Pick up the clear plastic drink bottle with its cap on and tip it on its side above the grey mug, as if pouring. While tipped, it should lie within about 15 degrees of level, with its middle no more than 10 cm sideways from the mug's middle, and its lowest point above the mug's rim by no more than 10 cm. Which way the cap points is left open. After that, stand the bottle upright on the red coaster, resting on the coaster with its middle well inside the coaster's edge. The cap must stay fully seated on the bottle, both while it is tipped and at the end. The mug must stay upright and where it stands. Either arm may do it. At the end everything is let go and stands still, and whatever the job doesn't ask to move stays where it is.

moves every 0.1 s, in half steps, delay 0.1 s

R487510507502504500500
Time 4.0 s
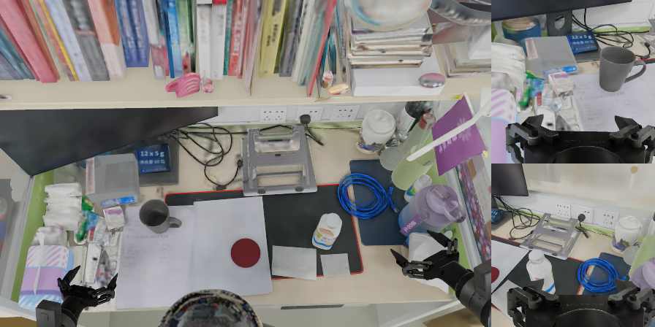C563 R595751328464559572590501544103e600720187 L403791319517560578598499480104e427752177

R475520514506510502500
R441542514510516507500e460502467
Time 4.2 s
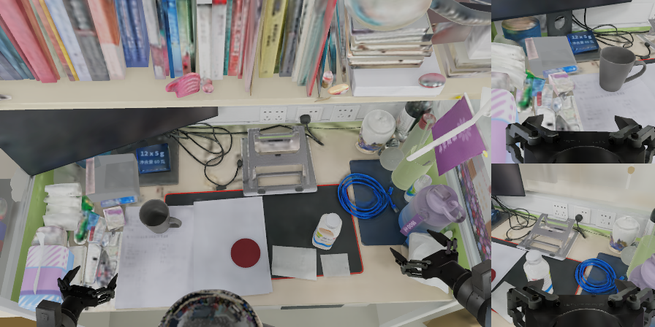C563 R595753329466558574591501541103e598721186 L403791319517560578598499480104e427752177

R419556513516524507500e443500454
R398572491516526507500
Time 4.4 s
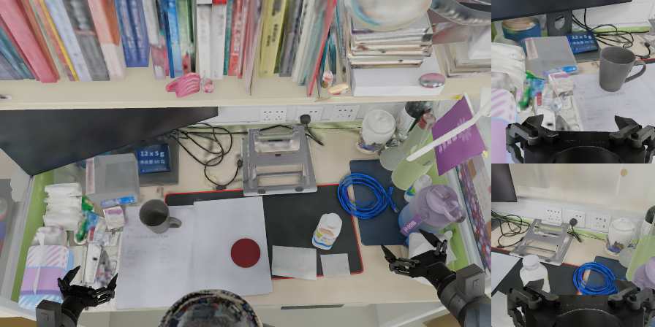C563 R590757331472554579594500533103e593722182 L403791319517560578598499480104e427752177

R389572478518526507500
R392564473518526507500
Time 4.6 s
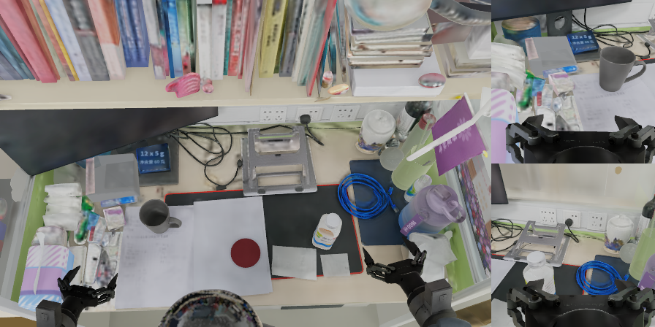C563 R582766330480549585597499523103e583723176 L403791319517560578598499480104e427752177

R400558469518526507500
R410560470518528507500e420484469
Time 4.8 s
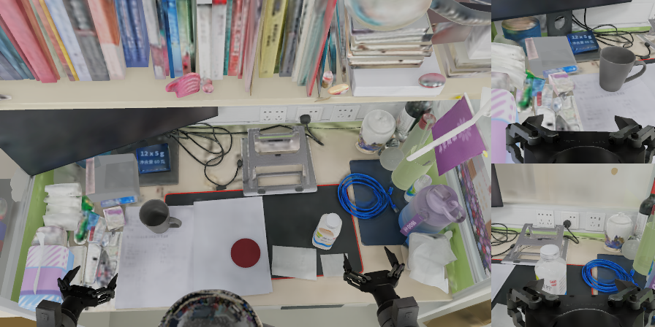C563 R572772327489543590599498513103e571724171 L403791319517560578598499480104e427752177

R414564472518528507500e441494482
R429562483514524505500
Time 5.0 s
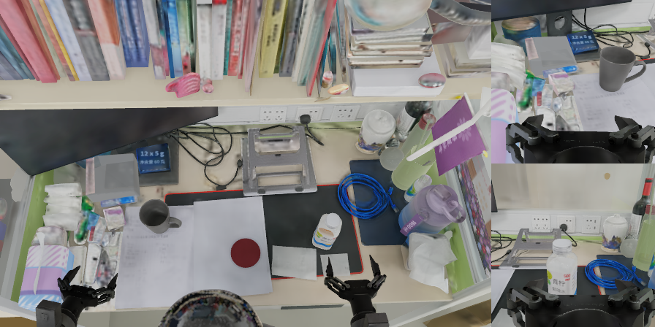C563 R564777325499535594600498502103e562724168 L403791319517560578598499480104e427752177

R444556494512524503500
R466536504510518503500e497540514
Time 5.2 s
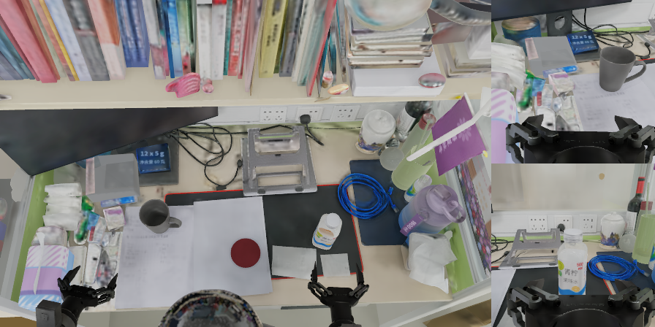C563 R558783323507530595600498493103e556726168 L403791319517560578598499480104e427752177

R480526505504510504500e541526517
R488510505
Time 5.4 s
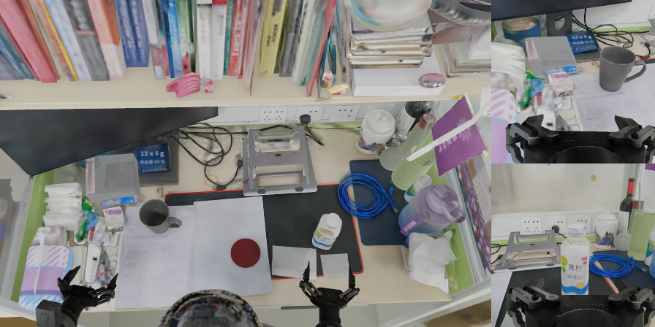C563 R555786324513528595599500487103e555730169 L403791319517560578598499480104e427752177

R494504502
hold
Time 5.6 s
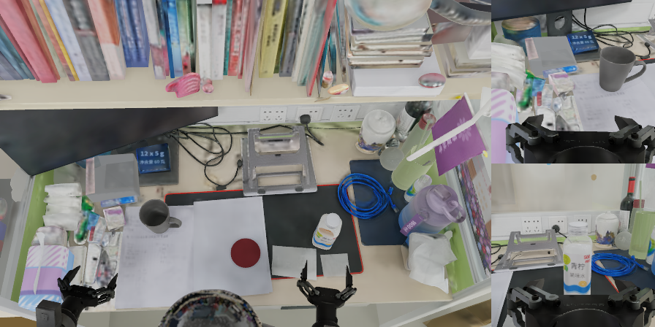C563 R554787324513528595599500486103e557731170 L403791319517560578598499480104e427752177

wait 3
R503504520
R505510538
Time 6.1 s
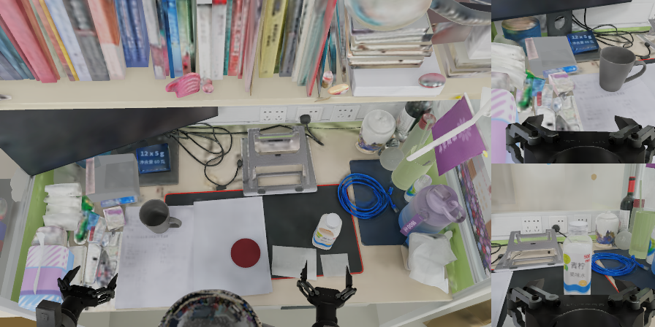C563 R554787325513528595599500487103e558732170 L403791319517560578598499480104e427752177

R511518569e556578556
R514526591502498498500e571596579
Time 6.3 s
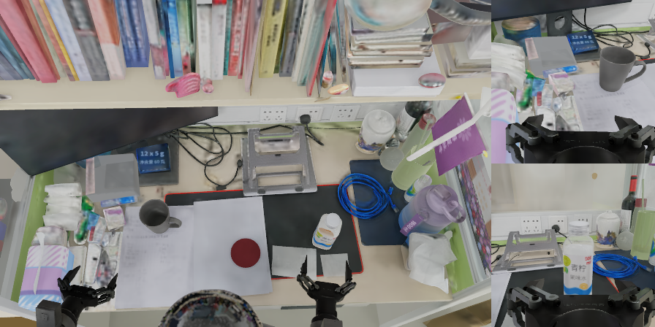C563 R555789329513528595599500486103e560738174 L403791319517560578598499480104e427752177

R509524599
R512526591
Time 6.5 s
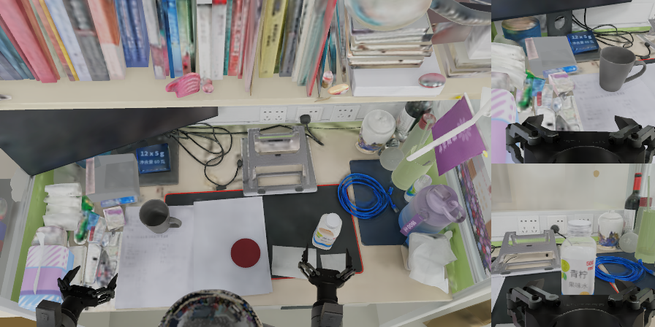C563 R556791339512527596599500487103e566748182 L403791319517560578598499480104e427752177

R510518561500500500483e530552560
R508510535500500500483e535524540
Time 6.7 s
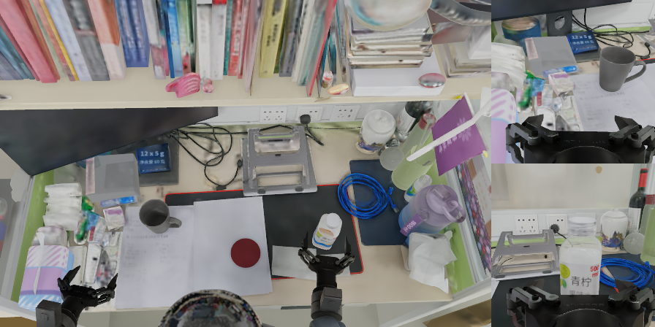C563 R557793347512526596599500487101e568755189 L403791319517560578598499480104e427752177

R499508514498500500460
R498504504498500500460
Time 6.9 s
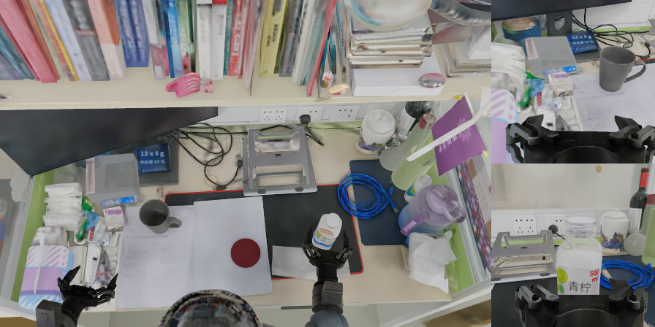C563 R558794350512526596599500487085e571757192 L403791319517560578598499480104e427752177

R498502500500500500460
R500502500500500500460
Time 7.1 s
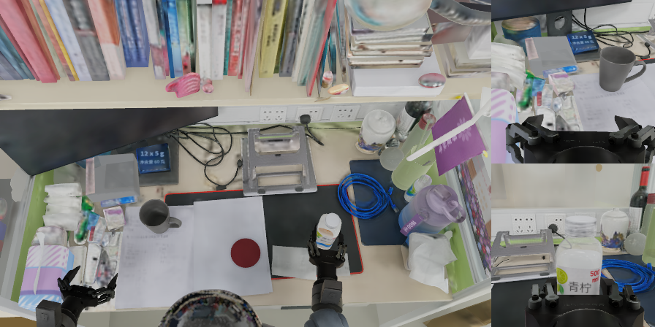C563 R558794351513527596599499487061e571758193 L403791319517560578598499480104e427752177

R500502500500500500460
R500502500500500500460
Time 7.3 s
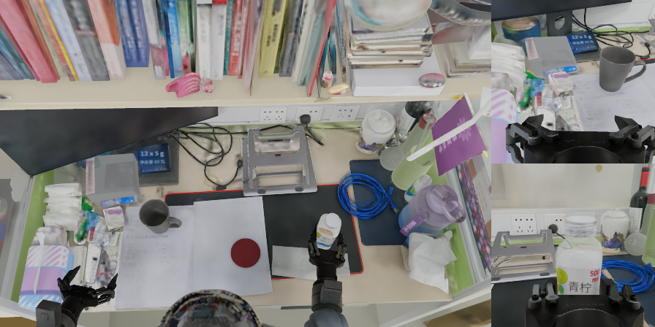C563 R558794351513527596599499487059e571758193 L403791319517560578598499480104e427752177

R500502500500500500460
hold
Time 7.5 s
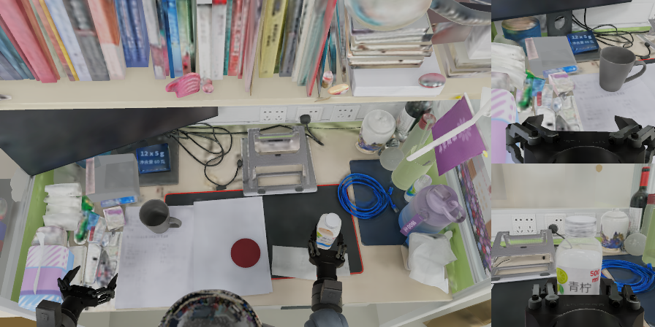C563 R558794351513526596599499487059e571758193 L403791319517560578598499480104e427752177

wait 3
R494482502
R490464503
R459434517500486502490
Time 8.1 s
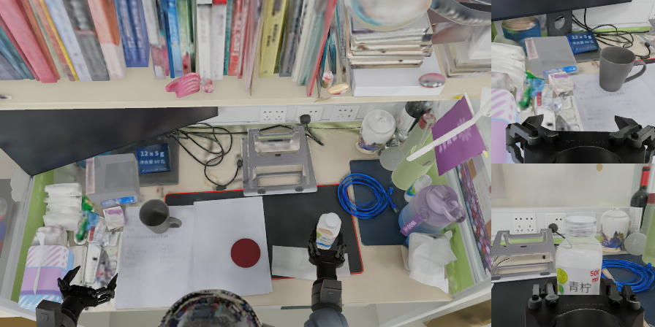C563 R557794351513528595599499487059e571758193 L403791319517560578598499480104e427752177

R430416529502472502490e550500529
R409410542504458500490e569504551
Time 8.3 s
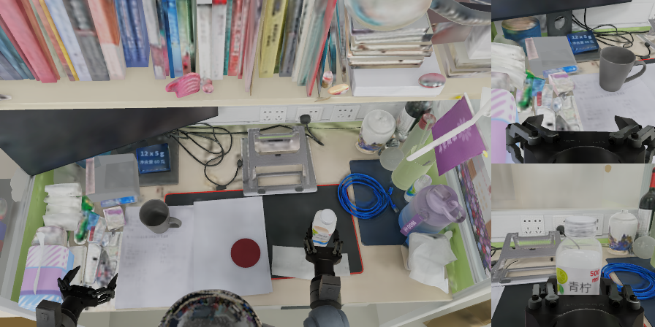C563 R552788352506529595600500494059e574758194 L403791319517560578598499480104e427752177

R395424543504450500490
R393434545504448500490
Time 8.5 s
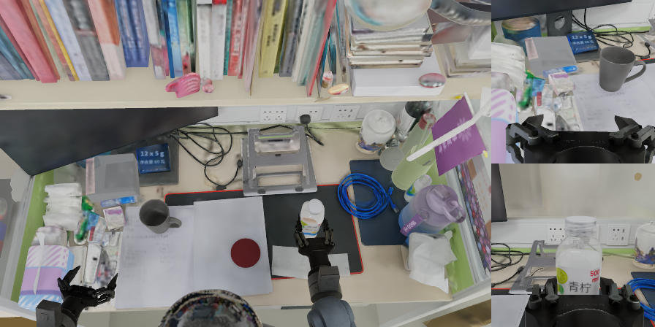C563 R541781356489529595599500511059e581758200 L403791319517560578598499480104e427752177

R389444545504448500490
R389450543504448498490
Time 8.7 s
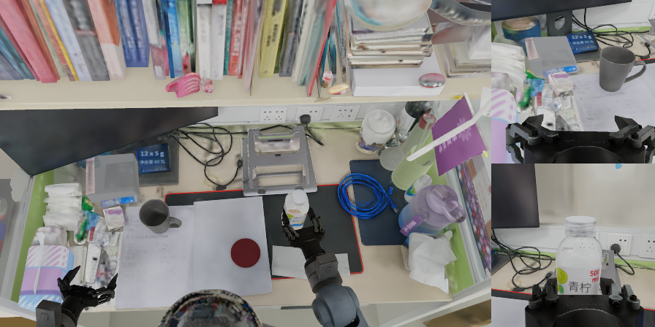C563 R529776360471529591595501530059e588760209 L403791319517560578598499480104e427752177

R387460540502448498490
R387464540502452498490
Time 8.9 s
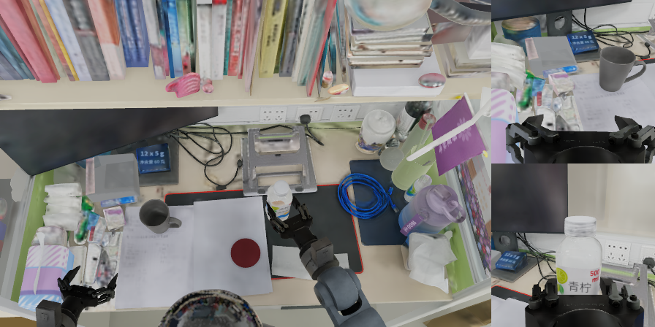C563 R517772364454528584588501548059e593762222 L403791319517560578598499480104e427752177

R385468540502454500490
R383472536504456498490
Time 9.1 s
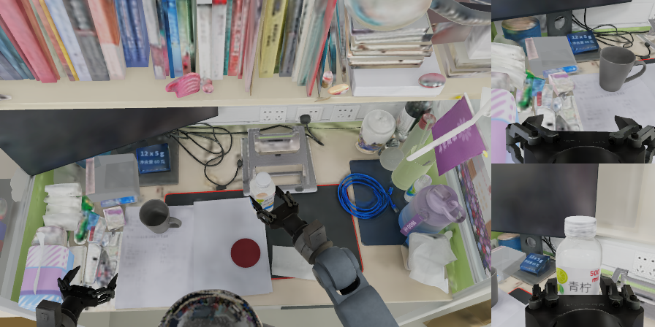C563 R505769368439528574578500563059e596765236 L403791319517560578598499480104e427752177

R385476536508458495490
R382478532511462493490e485498639
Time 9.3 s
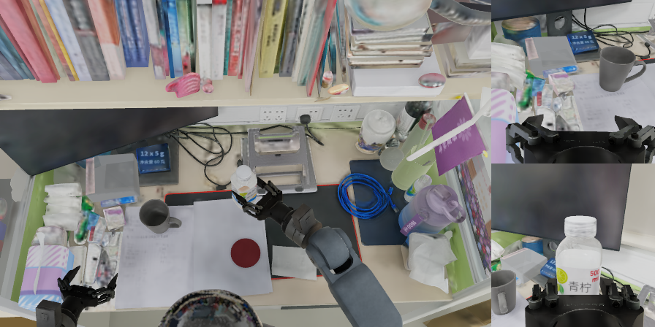C563 R492766371428528564566499575059e596766250 L403791319517560578598499480104e427752177

R380480532513464491490e473494636
R374480526519468489490
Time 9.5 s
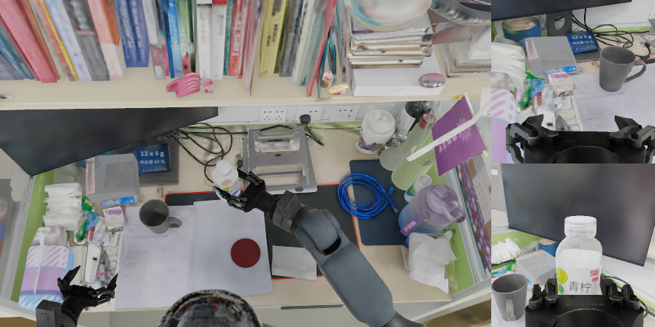C563 R480765374421528554555494583059e594766264 L403791319517560578598499480104e427752177

R372480525521474489490
R367486513521482489490
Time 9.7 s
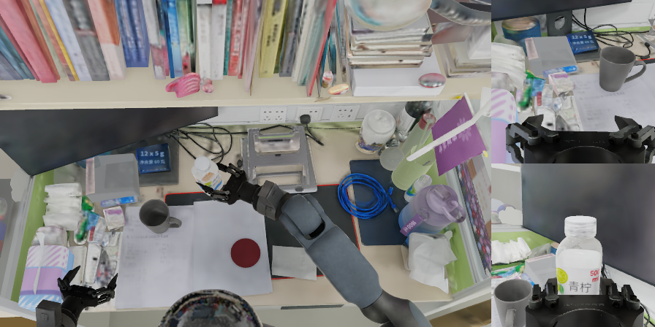C563 R467763376417528548545486588059e588766276 L403791319517560578598499480104e427752177

R367486511523488488490
R382490498521492489490
